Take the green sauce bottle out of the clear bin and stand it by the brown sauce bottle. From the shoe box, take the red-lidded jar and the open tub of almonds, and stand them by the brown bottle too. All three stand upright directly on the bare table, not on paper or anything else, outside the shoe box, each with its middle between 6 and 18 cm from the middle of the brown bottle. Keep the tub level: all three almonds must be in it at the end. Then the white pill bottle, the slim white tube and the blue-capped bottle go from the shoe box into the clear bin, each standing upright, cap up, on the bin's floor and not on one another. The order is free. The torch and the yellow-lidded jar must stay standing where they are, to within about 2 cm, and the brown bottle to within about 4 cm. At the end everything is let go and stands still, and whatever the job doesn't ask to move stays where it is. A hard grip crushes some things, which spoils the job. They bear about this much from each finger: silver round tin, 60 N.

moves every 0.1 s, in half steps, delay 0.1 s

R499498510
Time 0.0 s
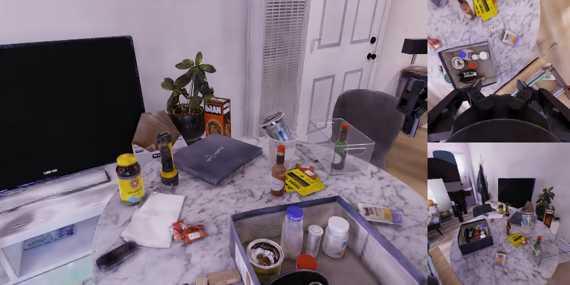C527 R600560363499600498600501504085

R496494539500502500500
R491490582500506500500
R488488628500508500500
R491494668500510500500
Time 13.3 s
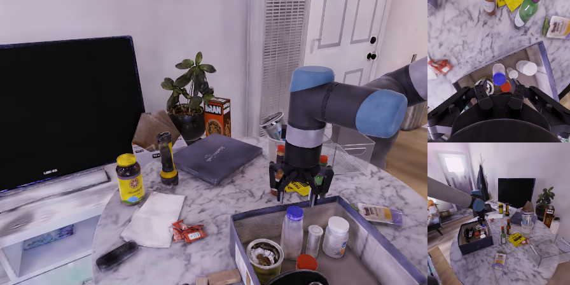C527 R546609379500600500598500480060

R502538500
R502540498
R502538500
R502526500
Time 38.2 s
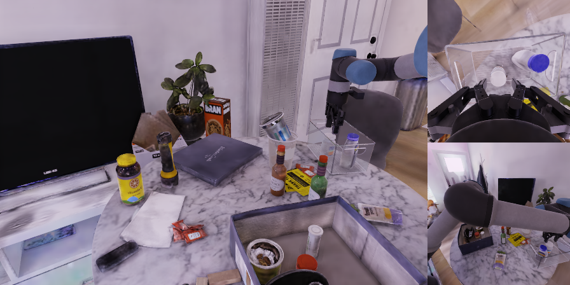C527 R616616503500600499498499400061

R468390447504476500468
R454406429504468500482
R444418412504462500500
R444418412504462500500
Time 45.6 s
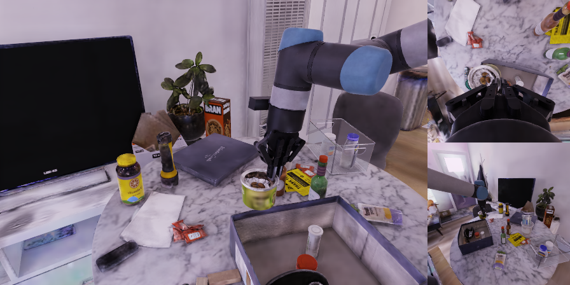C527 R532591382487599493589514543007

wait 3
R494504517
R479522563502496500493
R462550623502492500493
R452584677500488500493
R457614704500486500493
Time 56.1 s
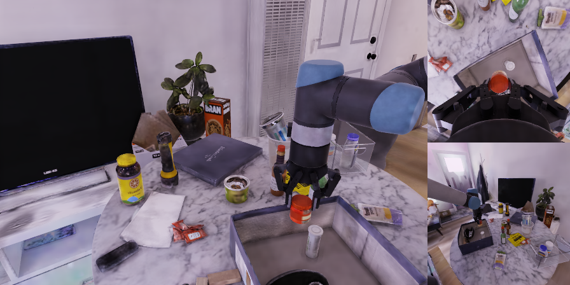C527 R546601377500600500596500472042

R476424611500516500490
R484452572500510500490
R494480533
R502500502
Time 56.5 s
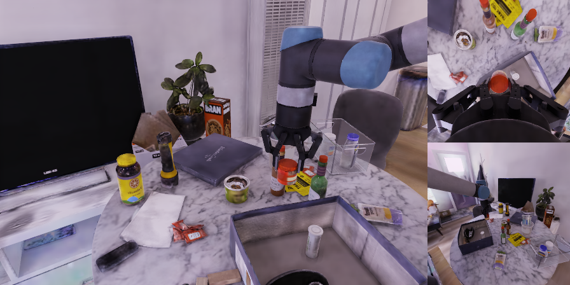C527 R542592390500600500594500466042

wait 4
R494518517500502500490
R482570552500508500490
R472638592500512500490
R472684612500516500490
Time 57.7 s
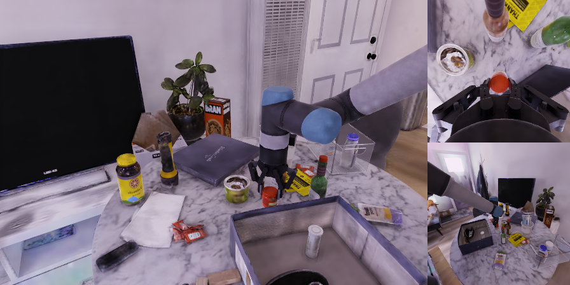C527 R538628412500600500590500456042

hold
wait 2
R500512500
R500524500
R500534500
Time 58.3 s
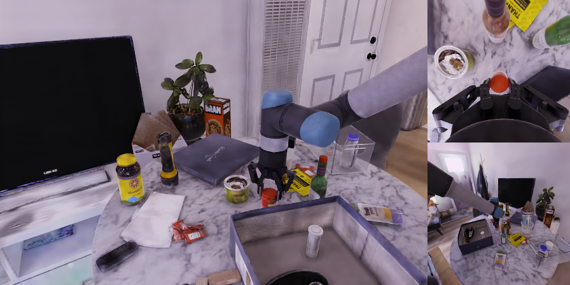C527 R537630413500600500589500455042

R500536500
R500536498
R502528498
R502520496
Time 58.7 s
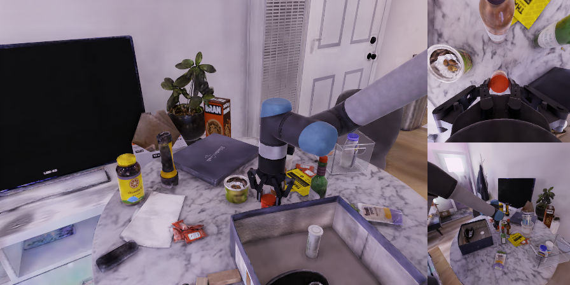C527 R537636413500600500589500455042

R502516496
R502512498500500498518
R502508498500498498518
R502504498500498500518
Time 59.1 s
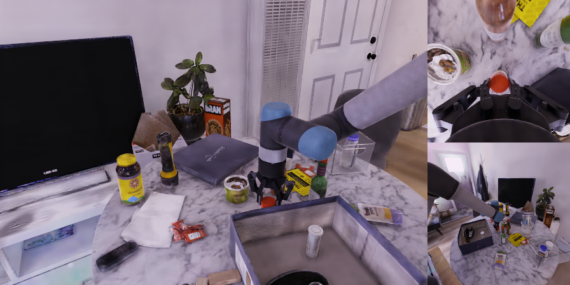C527 R537638413500600500589500455045

R500504496498500500513
R500502496
hold
hold
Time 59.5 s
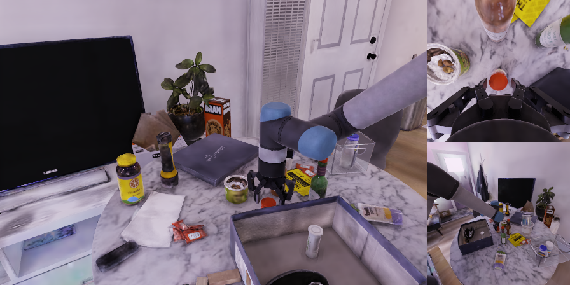C527 R538638413500600500589500455060

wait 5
R500456498
R500412498
R508384485502500500495
R515386470502500502495
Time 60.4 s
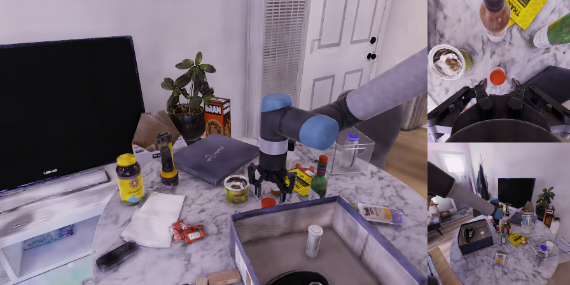C527 R538629412500600499589499455060

R532402444502500502495
R540414429
R549426416
R547426416
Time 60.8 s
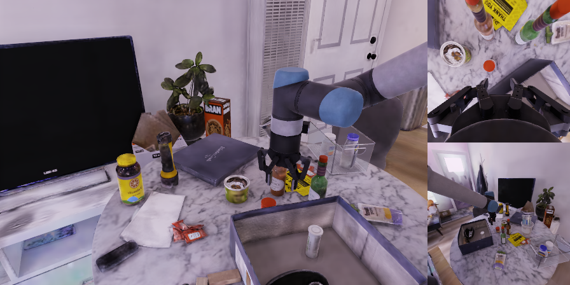C527 R545611400500600500589500455055

R530452446
R512478479
hold
hold
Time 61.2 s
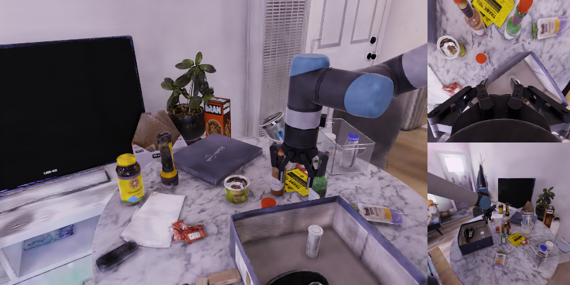C527 R549605393500600500589500455055

R512516479
R539552431
R564584388
R561574395
R534536444
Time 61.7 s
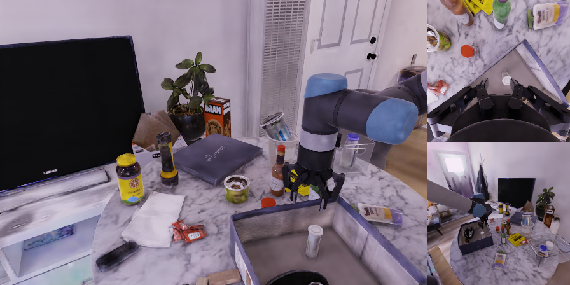C527 R558617377500600500589500455055

R508506485
hold
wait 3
R500510502
R500524502
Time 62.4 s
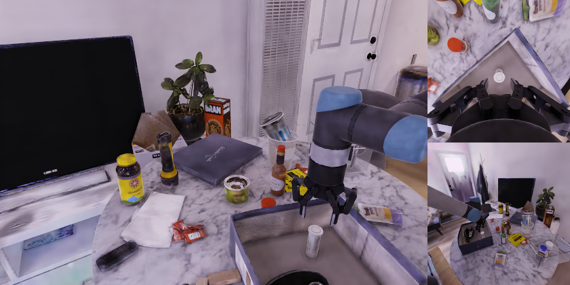C527 R559618375500600500589500455055

R500534500
R502536500
R502536500
R504538500
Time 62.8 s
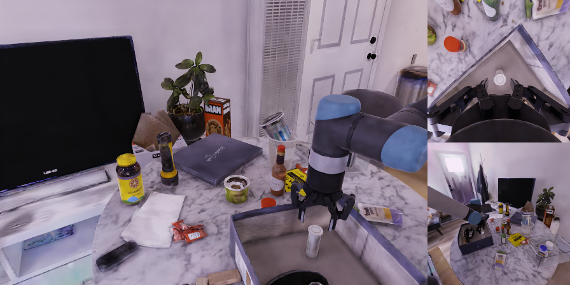C527 R559623375499600501589501455055

R504538500
R504534498
R502522500
R502514500
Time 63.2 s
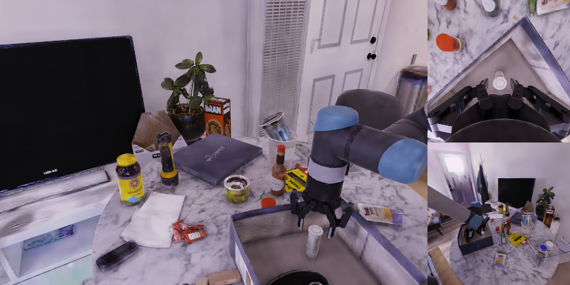C527 R559629375499600501589501455055

R502508500
R502506500
R502502500498500498460
R502500498498500498460
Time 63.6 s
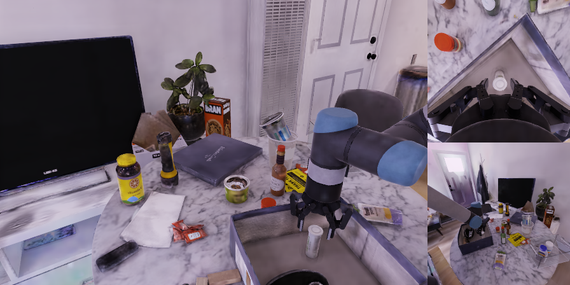C527 R559629375500600500589501455054

R502498500500500500460
R502496500500500500461
R500494500500500500468
R500492500500500500468
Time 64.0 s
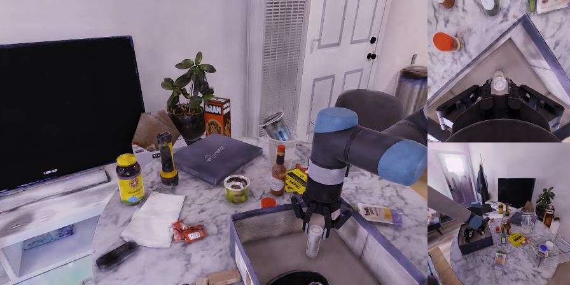C527 R559629375500600500589500455032

R500444502500500500468
R500398502
R498362504
R498364502
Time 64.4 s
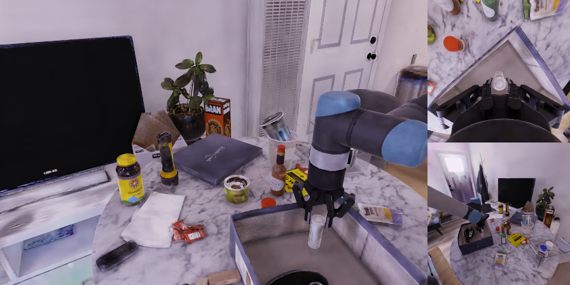C527 R559618375500600499590499455032

R504366514
R511370523502504502490
R526388553502510502490
R539404576502516500490
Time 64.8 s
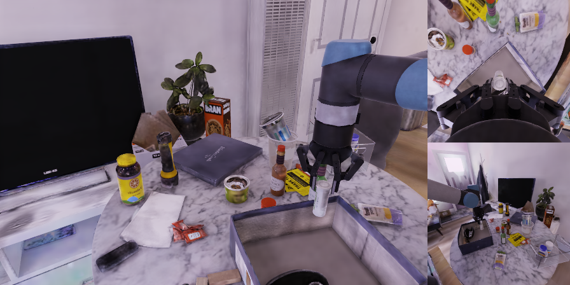C527 R560594378500600500589500454032

R549418597500520500490
R551420599500520500490
R533450565500514502490
R515478528
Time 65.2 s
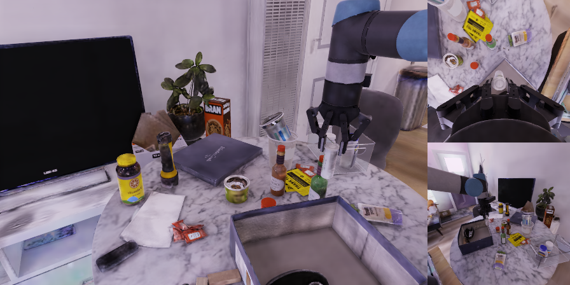C527 R569578395500600500583500443032

hold
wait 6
R499498512
R501496544500508500490
R505494594500516500490
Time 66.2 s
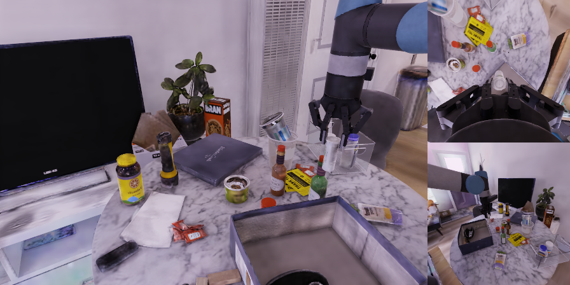C527 R569578397500600500582500443032

R514496643500526498490
R527502684500532498490
R547512716498540498490
R569526738498544500490
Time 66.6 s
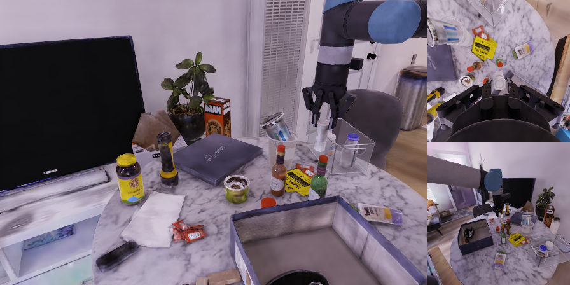C527 R574577429500600501569500428032

R592540747498546500490
R616556745500548500490
R637568732500548500490
R651578712498546500490
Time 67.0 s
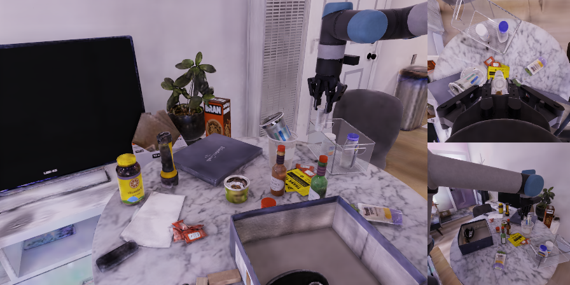C527 R590583468500600501548501412032

R656582684498542500490
R650584652498536500490
R634578618498532500490
R604564585498524500490
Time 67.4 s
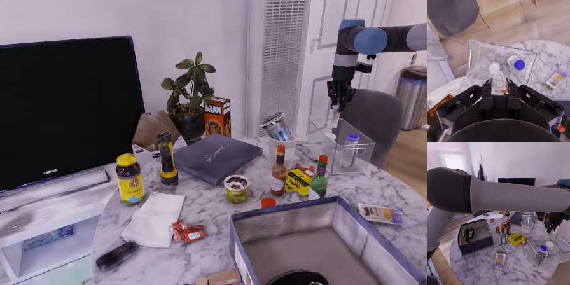C527 R621598504500600501522501402032

R566544549498516500490
R528524519
R506514503
R500510500
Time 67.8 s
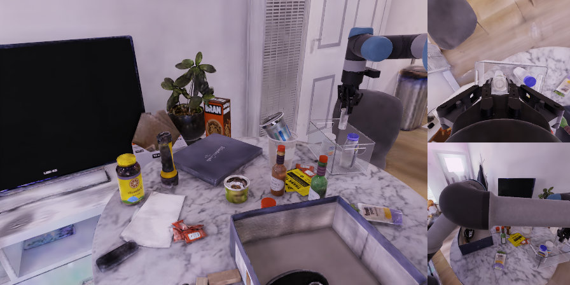C527 R629602510500600500515500401032

R500510500
R500506500
hold
hold
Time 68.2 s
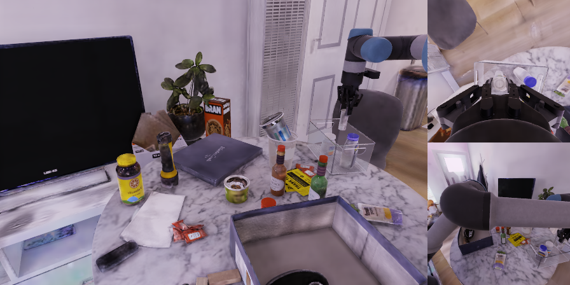C527 R629603510500600500515500401032

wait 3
R500512500
R502524500
R504532500
R504526500
R502528500
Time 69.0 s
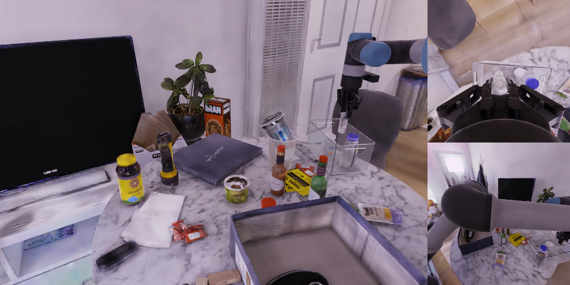C527 R630607510500600500515500401032

R502530498
R502536498
R502536498
R500536500
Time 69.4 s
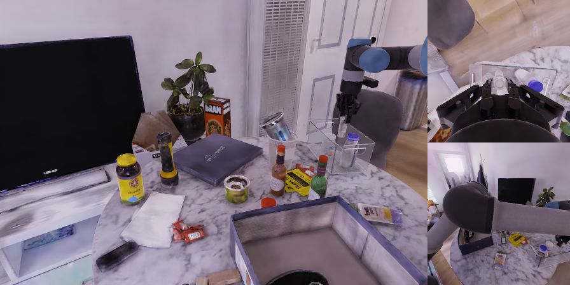C527 R630612510500600500515500401032

R500536500
R500530500
R500532498
R500532498
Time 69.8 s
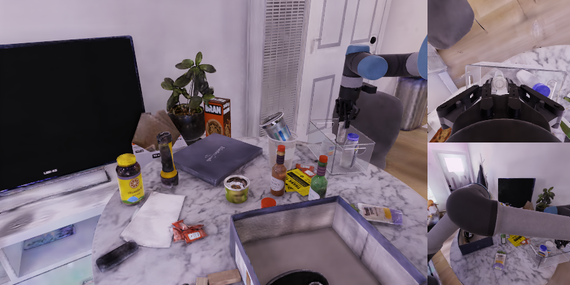C527 R630617510500600500515500401032

R500536498
R500536498
R500536498
R500536498
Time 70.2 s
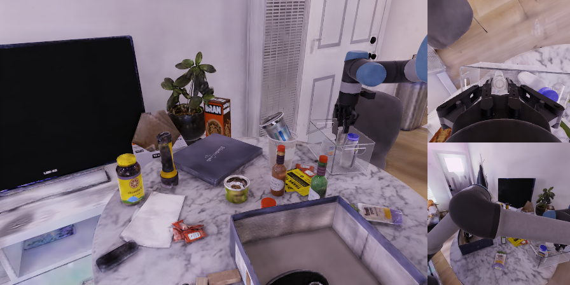C527 R630624510500600500515500401032

R500532498
R500524498
R500516498
R500510498500500500517
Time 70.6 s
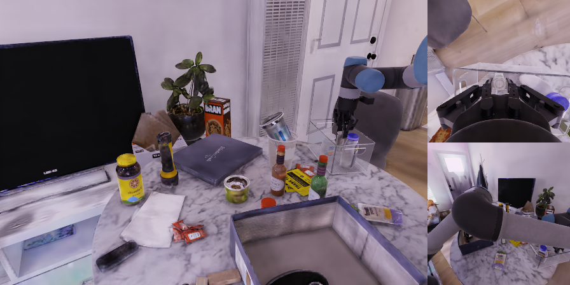C527 R630628510500600500515500401032

R500506498500500500517
R500504498500498500517
R500504498500498500512
hold
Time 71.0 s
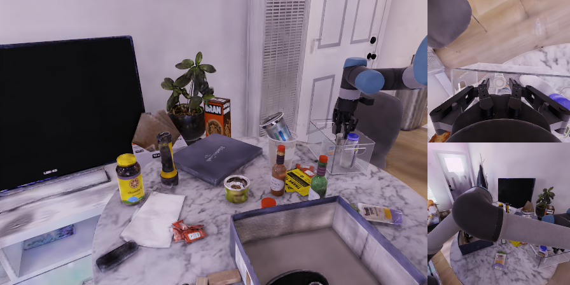C527 R630629510500600500515500401049

hold
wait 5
R500450500
R500400500
R500362502500500500536
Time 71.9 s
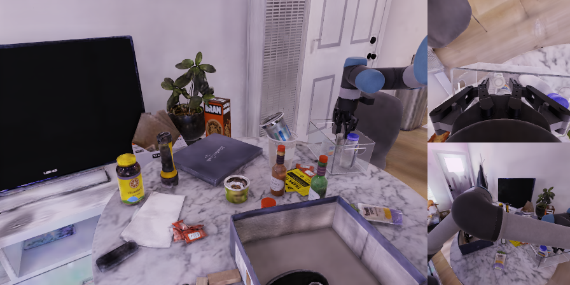C527 R630625509500600499515500401049

R500358502502500500536
R500372502502500500535
R500388502502500500523
R500432504502500500512
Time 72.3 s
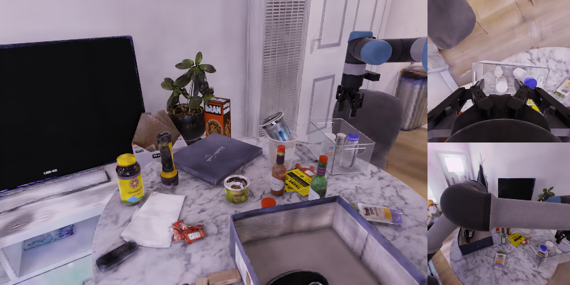C527 R630601509500600499515499401084

R500464502
R500486500
R500486500
R500486502
